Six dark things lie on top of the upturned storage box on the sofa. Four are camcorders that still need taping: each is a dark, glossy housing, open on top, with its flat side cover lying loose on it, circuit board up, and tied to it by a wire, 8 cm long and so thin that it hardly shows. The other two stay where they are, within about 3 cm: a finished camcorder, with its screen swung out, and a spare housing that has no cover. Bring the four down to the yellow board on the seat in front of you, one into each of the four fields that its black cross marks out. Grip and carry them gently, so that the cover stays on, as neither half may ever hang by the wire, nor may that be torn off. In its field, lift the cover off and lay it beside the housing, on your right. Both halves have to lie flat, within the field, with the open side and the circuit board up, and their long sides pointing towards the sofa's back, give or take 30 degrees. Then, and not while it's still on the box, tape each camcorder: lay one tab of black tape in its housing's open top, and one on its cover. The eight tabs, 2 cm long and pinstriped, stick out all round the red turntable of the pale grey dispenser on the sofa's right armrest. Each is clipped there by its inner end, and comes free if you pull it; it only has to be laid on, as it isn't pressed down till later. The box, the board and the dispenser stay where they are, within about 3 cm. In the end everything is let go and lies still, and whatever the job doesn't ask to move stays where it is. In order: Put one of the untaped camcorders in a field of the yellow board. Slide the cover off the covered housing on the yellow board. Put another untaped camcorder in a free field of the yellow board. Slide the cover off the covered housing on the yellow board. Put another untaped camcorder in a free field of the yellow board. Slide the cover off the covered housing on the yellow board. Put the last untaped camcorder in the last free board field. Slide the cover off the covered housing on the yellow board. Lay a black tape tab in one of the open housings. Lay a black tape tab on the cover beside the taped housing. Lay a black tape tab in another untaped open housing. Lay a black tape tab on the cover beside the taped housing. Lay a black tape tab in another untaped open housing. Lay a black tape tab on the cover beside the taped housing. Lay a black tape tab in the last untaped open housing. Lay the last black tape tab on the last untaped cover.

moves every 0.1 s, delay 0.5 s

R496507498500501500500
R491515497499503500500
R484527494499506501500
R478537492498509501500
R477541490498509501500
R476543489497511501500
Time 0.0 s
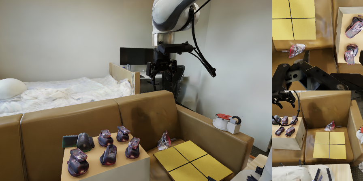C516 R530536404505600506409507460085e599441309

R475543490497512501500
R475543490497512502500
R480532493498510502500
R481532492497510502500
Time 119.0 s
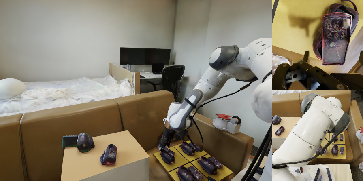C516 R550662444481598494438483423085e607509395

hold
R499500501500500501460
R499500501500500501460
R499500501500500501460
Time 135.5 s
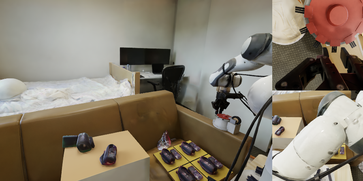C516 R659613486496600496401496489025e634496383

R499500500500500500478
R499500500500500500487
R500500500500500500493
R500500500500500500493
R500500500500500500493
hold
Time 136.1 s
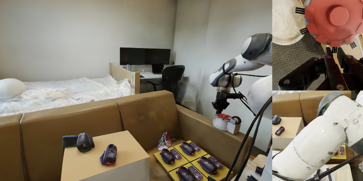C516 R659613486496600496401496489007e634496383

R499499508
R498499515
R498488516
R498477516
R492472509499502500493
R487469502499504500493
R474477491499507500493
R463486481498508501493
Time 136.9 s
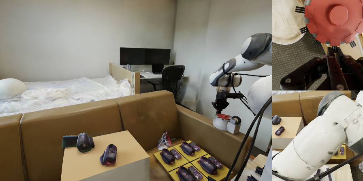C516 R659611487497600497401496489007e633495383

R459494475498508501493
R456501473500509501493
R456505473501510500493
R455507472501511500493
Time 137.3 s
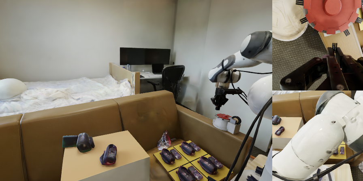C516 R657603490498600498400497492007e632492383

R467505478501508501493
R469507479501509500493
R470510480501510500493
R466514479501512500493
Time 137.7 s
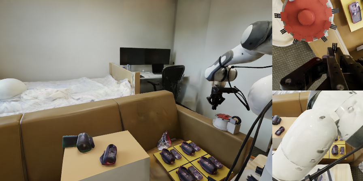C516 R645603483498600496400498500007e628484380

R473510485501509500493
R473513486501509500493
R474516487502510500493
R471521485502512500493
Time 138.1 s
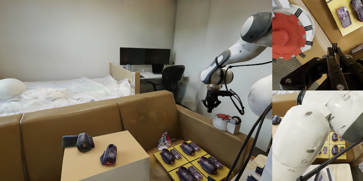C516 R634606476498600497400498509007e625478378

R477516489502509500493
R477520490501510500493
R478523492501511500493
R476528491502512500493
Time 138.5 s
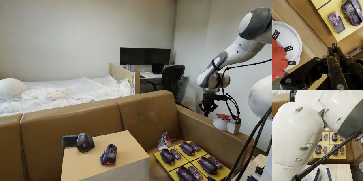C516 R625611471498600497402499518007e621476378

R481523496502509500493
R481529497502509500493
R481534499501510500493
R480541498501512500493
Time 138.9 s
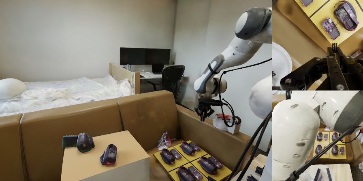C516 R618618465498600497404499527007e618476379

R484535502501509500493
R484538503501509500493
R485541503502509500493
R484546502502510500493
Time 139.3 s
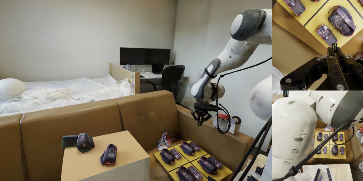C516 R612625461499600498407500536007e614477380

R488538504502508500493
R489542505501508500493
R491543507501508499493
R492544509501508499493e481538518
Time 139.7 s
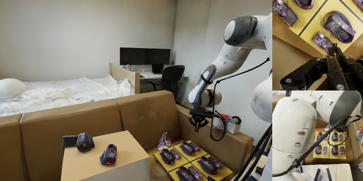C516 R606634458499600498410500544007e611482384

R493541511502507499493
R495538513502505499493
R498534515502504499493
R500530516501503499493
